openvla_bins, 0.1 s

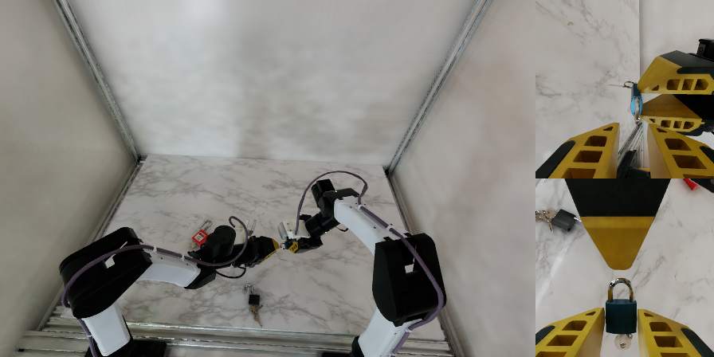R 69 199 775, -62 58 53, -30 -80 52, 24. L 23 210 764, 90 -3 44, 34 -59 -73, 19. Camera 825, 2 -67 -74

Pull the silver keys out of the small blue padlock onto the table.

128 128 128 128 128 128 0 128 128 128 128 128 128 55
